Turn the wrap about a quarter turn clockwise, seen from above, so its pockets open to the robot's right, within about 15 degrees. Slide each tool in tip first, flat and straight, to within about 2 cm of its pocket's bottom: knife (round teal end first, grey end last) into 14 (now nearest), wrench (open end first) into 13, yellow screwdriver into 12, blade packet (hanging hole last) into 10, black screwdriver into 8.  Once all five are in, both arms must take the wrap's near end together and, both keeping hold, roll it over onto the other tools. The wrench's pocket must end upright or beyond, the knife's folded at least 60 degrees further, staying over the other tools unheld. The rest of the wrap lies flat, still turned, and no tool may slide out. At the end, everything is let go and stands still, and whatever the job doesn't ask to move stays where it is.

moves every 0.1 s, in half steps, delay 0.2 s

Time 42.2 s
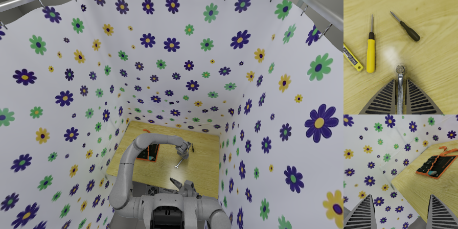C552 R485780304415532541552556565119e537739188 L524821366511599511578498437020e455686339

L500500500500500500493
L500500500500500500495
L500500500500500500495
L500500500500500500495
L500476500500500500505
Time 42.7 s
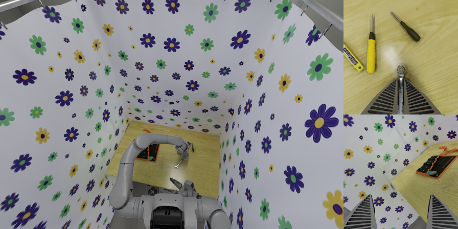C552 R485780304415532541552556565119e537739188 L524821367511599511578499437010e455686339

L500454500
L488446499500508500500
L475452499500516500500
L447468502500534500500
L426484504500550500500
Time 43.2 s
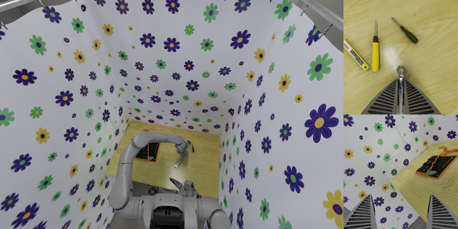C552 R485780304415532541552556565119e537739188 L523814367512599511576499435010e452681339

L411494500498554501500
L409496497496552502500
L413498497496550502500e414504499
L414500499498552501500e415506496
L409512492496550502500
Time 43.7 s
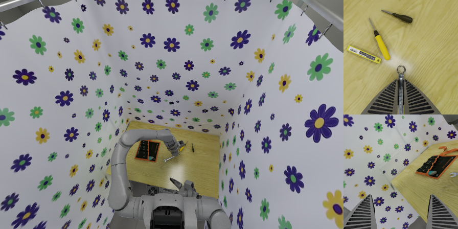C552 R485780304415532541552556565119e537739188 L503811370516599506539499408010e436676339

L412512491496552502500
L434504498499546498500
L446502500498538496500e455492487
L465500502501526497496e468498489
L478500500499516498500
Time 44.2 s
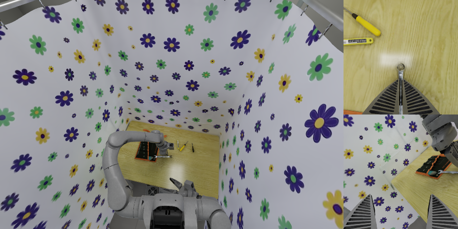C552 R485780304415532541552556565119e537739188 L482815371515599498495499400003e421675337

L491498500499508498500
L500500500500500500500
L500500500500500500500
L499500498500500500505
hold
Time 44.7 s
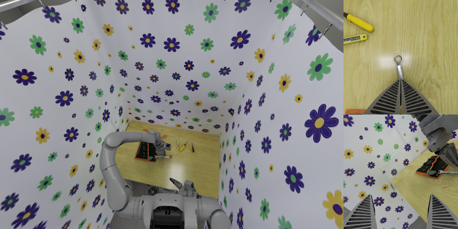C552 R485780304415532541552556565119e537739188 L477815371515599496484498401000e417675336

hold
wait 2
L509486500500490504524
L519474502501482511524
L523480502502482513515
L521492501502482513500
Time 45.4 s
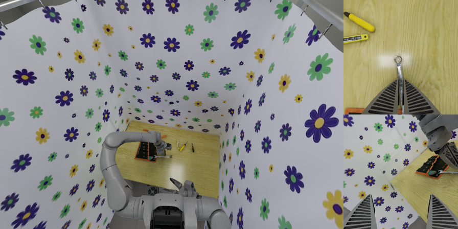C552 R485780304415532541552556565119e537739188 L479813371514599496489498401015e418674336

L510500497500488509500
L501502497
hold
hold
hold
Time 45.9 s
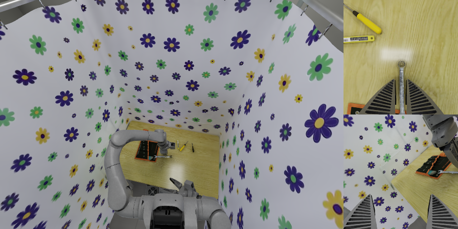C552 R485780304415532541552556565119e537739188 L482811371507600499498499400022e425674338

hold
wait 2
L504516498
L505530497499498498500
L506528495
L505522497
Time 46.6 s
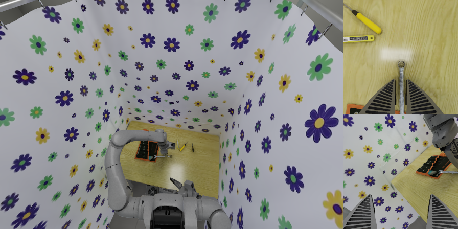C552 R485780304415532541552556565119e537739188 L482813371507600499499499400022e426675338

L504520498
L502520499
L503512501
L502510504
L502512504
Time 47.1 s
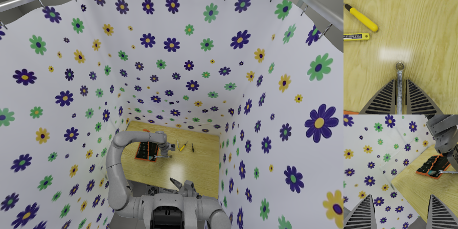C552 R485780304415532541552556565119e537739188 L483818370508600498500498400022e427678339

L500514504
L500512504
L501510506
L503508505
L501506506
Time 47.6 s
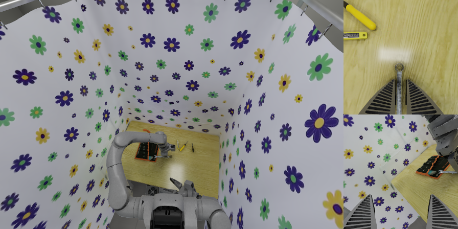C552 R485780304415532541552556565119e537739188 L483821370508600497501497400022e427680340

L500502504
L500502504
L500500504
L500500504
hold
hold
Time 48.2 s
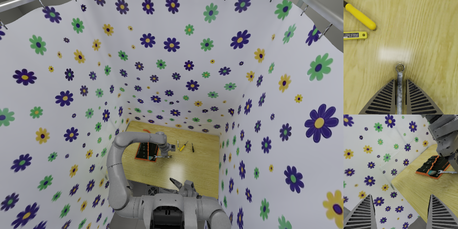C552 R485780304415532541552556565119e537739188 L483821370508600498500498400022e427681340

hold
L500500500500500500495
L500500500500500500495
L500500500500500500490
L500500500500500500491
L500500500500500500493
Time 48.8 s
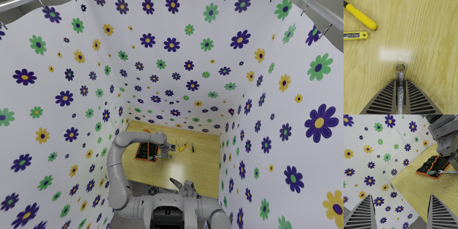C552 R485780304415532541552556565119e537739188 L483821370508600498500498400016e427681340

L500500500500500500495
L500500500500500500495
L500500500500500500495
L500474500500500500505
L500448500
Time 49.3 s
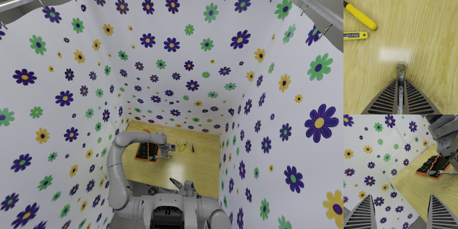C552 R485780304415532541552556565119e537739188 L483821370508600498500498400011e427680340

L486444503500508500500
L471456501498518501500
L471488506500522500500
L480514505502522499500
L490516498500512500500
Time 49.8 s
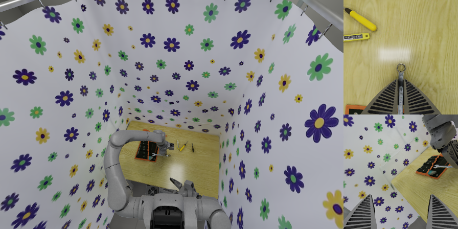C552 R485780304415532541552556565119e537739188 L479813371507600497491498400011e424674338

L501504497
Le494506501
Le494506501
hold
hold
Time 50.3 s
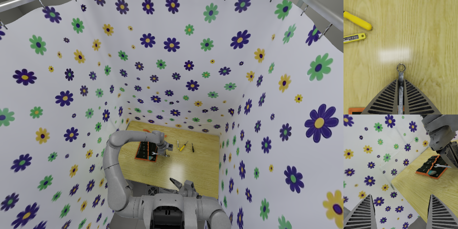C552 R485780304415532541552556565119e537739188 L478815372507600497483498401011e423674337

hold
hold
hold
hold
hold
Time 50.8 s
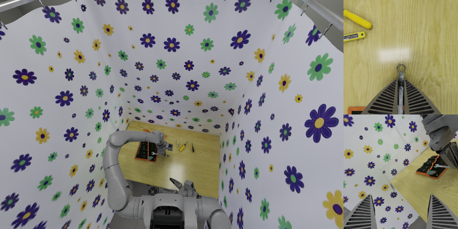C552 R485780304415532541552556565119e537739188 L477815371507600497484498401011e423675338

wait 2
L496508500
L492518502
L488522504
L488520506
L484514508
L482508509
L479506508
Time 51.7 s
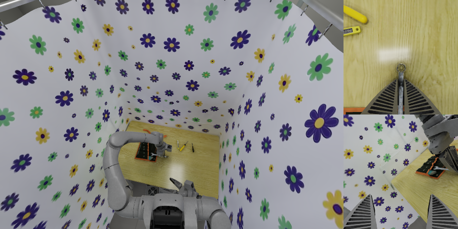C552 R485780304415532541552556565119e537739188 L475819371506600496484497401011e422677338

L477504507
L474502506
L471500508
L461500511e462502488
L453498513e455502487
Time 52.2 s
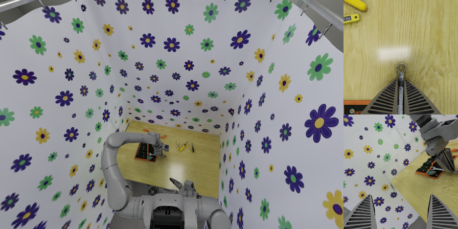C552 R485780304415532541552556565119e537739188 L468820372506600497484498401011e418677337

L448500508
L446500509
L454496512
L461496511
L467496510
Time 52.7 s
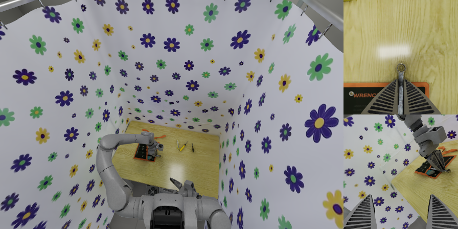C552 R485780304415532541552556565119e537739188 L456821374506600496484497401011e410677334

L482498509
L487498509
L484498508
L481498507
L486498507
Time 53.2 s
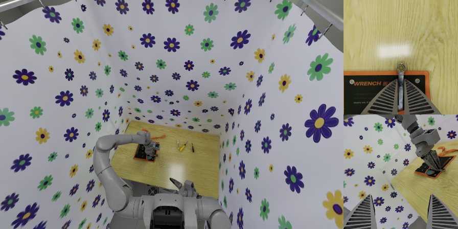C552 R485780304415532541552556565119e537739188 L449821375507600496484497401011e406677332

L488498508
L488498508
L486498507e485504492
L488498506e485504492
L493500504
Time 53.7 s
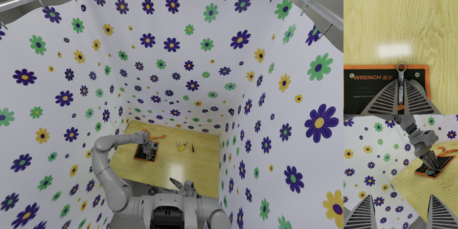C552 R485780304415532541552556565119e537739188 L446820376507600497484498401011e404677331

hold
hold
hold
L499500503501500497514
L501500502501500497506
L500480500
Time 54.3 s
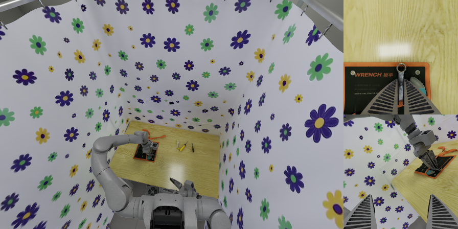C552 R485780304415532541552556565119e537739188 L445820376507600497484498401012e402677330

L503462501
L525466496502500508500
L547482492502500517500
L563494484501502520500
L563504479502502521500
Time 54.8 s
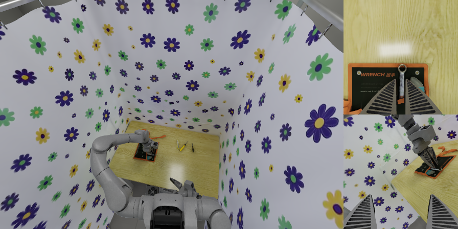C552 R485780304415532541552556565119e537739188 L448815377504600498484499401017e405674331

L550514479502502517500
L537522484502500513500e550528524
L517528489499500507500e523532515
L500536491
L496522497
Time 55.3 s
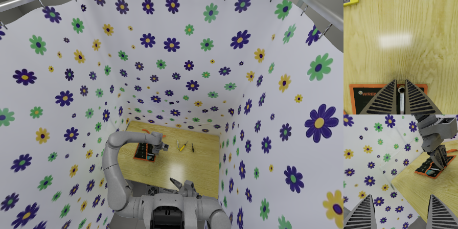C552 R485780304415532541552556565119e537739188 L461816374490600501483499401017e421676338

L499508498
hold
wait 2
L500500500502500499495
L500500500502500499495
L499500498499498498493
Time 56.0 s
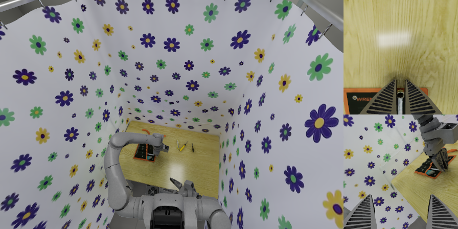C552 R485780304415532541552556565119e537739188 L461819373489599500483498401015e423679339

hold
hold
hold
hold
hold
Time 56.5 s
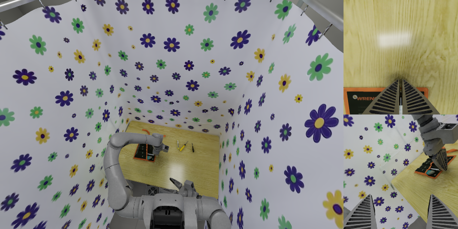C552 R485780304415532541552556565119e537739188 L461819373490599500484498401003e422679339

L493500499
L485500501
L479500504
L479498506
L483498506
L485498505
L491498505
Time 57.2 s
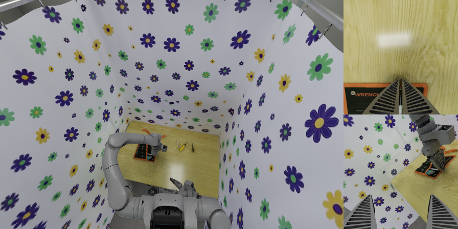C552 R485780304415532541552556565119e537739188 L458820373491600499484498401003e419679338

L495498503
L497500504
L497500504
L497500504
L497500504
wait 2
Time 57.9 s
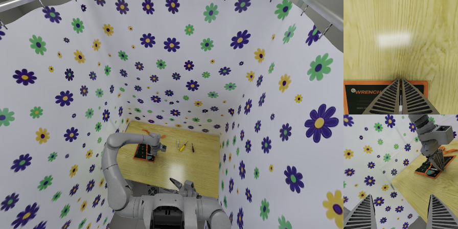C552 R485780304415532541552556565119e537739188 L456819374491600500484498401003e419678338

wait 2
L504474500501500502521
L510448502501500502521
L530452505503522501512
L542470508503544501500
L557482511505556502500
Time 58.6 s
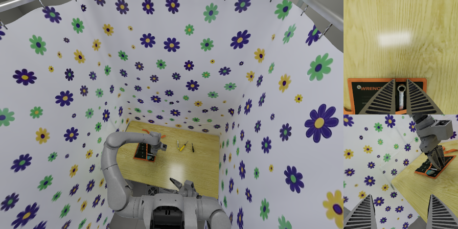C552 R485780304415532541552556565119e537739188 L458814375489599501481499402022e420675337

L564486512505558502500
L567488509505558502500
L564488512505558502500e528492502
L564490512505558502500e525496501
L565494509505558502500
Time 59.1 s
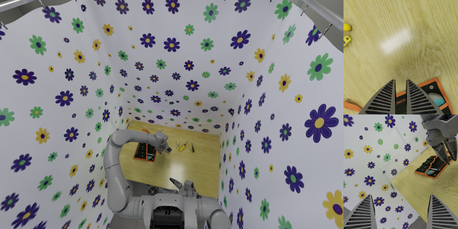C552 R485780304415532541552556565119e537739188 L472809379490599511437502422023e428669336

L564496510505558502500
L563496513505556502500
L563498513505556502500
L564498512505558502500
L564500512505558502500
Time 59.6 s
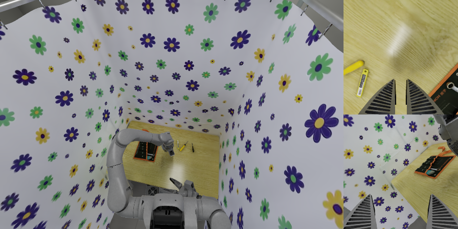C552 R485780304415532541552556565119e537739188 L489808383497598520407504464023e436668337

L564502512505558502500e526518507
L564506512505558502500e528522506
L564512508504556503500
L566510507504556503500
L568508506505556502500
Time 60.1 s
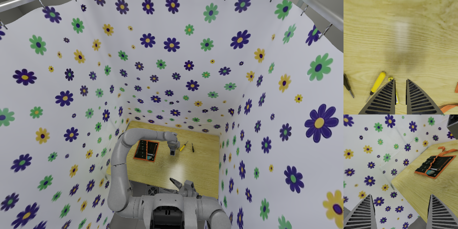C552 R485780304415532541552556565119e537739188 L506808388506597525401502517023e444670337

L556508505503548501500
L548508502501540502500
L534504501501526502500e517516503
L523502497500516500500e505512502
L507506496499506498500
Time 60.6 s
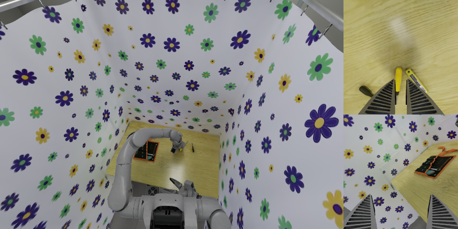C552 R485780304415532541552556565119e537739188 L520809391515596524417498556023e454674337

L504502498
L504502498
L504502500
L504500500
L504500500
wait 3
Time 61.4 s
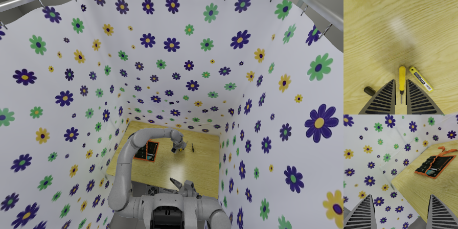C552 R485780304415532541552556565119e537739188 L522810390516596524420499560023e454675337

hold
L499516498
L498528496500502500500
L497526495
L500522496
L499520498
L500520500
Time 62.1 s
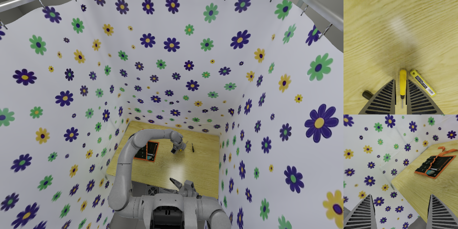C552 R485780304415532541552556565119e537739188 L522814390517596523421499561023e454677338

L500512500
L500510500
L498510501
L498512501
L500510500
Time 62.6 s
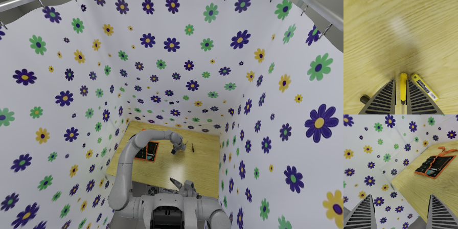C552 R485780304415532541552556565119e537739188 L522817389517596523421499561023e455680338

L501508502
L499508503
L499506503
hold
hold
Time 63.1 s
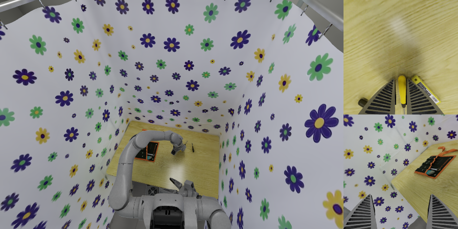C552 R485780304415532541552556565119e537739188 L522819389517596523421499561023e455681338

hold
L498500501500500500495
L500500500500500500495
L500500500500500500490
L498500501500500500491
L498500501500500500492
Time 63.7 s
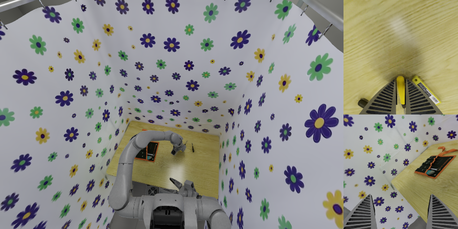C552 R485780304415532541552556565119e537739188 L522820389517596523421499561017e455682339

L500500500500500500493
L500500500500500500495
L500500500500500500505
L500474500
L500446500
